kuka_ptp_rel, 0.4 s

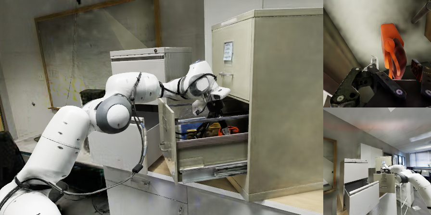R joints -8 37 -15 -60 -5 114 47, 758 -285 277, 22 -30 -93, 89 45 7, 68. Camera -198 -579 634, 80 55 -23, 55 -83 -6

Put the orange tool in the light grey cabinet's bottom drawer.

PTP_REL {A1 0.13, A2 0.07, A3 -0.16, A4 0.18, A5 -0.02, A6 -0.24, A7 0.22}
GRIP(9.7)
